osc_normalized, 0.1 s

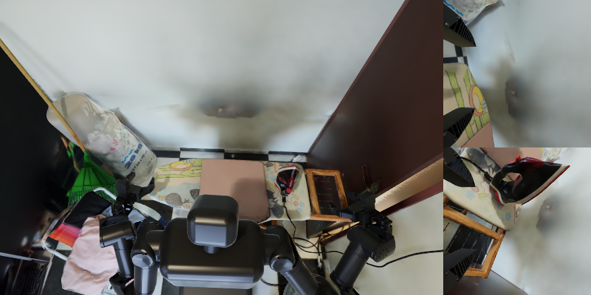R 264 -551 180, 71 38 -59, 48 -88 0, 94. L 353 355 161, 92 -22 -32, -23 -97 2, 94. Camera -135 -25 1252, 52 1 -86, 4 -100 1

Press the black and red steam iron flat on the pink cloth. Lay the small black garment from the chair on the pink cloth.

[-0.007, 0.008, -0.009, -0.008, -0.006, 0.024, -1.00, -0.078, 0.121, -0.086, 0.018, 0.082, 0.066, -1.00]
